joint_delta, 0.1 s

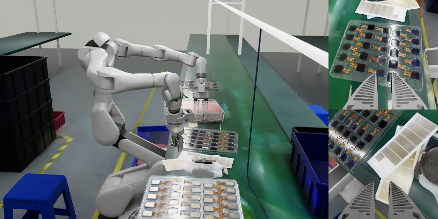R joints -5 -77 -83 -107 82 -75 18, 445 -284 85, 5 30 -95, 54 -81 -22, 38. L joints 9 47 80 -90 -19 39 -69, 563 107 102, 2 -37 -93, -100 -3 -1, 38. Camera 526 -1767 831, -9 93 -34, 99 10 0

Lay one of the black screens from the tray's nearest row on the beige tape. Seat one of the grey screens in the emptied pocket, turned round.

R716588231636610492466501 L430436584547542382417501
